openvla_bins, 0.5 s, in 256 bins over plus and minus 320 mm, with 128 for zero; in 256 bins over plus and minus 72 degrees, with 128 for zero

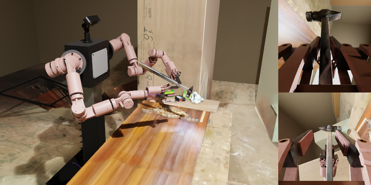R 215 -8 1673, 92 -8 37, -19 75 63, 49. L 251 -55 1771, 24 66 -71, 21 -75 -63, 20. Camera 888, 0 -94 -34

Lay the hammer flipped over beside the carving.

104 133 122 126 125 127 158 128 128 128 128 128 128 0
